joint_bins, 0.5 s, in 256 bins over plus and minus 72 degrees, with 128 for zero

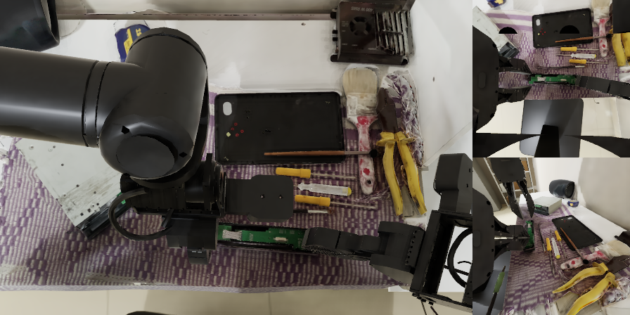R joints -31 -73 68 -128 -135 16 -24, 281 -72 53, 12 69 -71, -12 -70 -70, 0. L joints -84 34 -97 -120 103 82 25, 269 82 49, 1 -1 -100, -100 -9 -1, 34. Camera 157 18 797, 29 4 -95, 15 -99 0

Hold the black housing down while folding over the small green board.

129 132 129 130 130 127 127 0 120 126 115 127 125 117 123 81
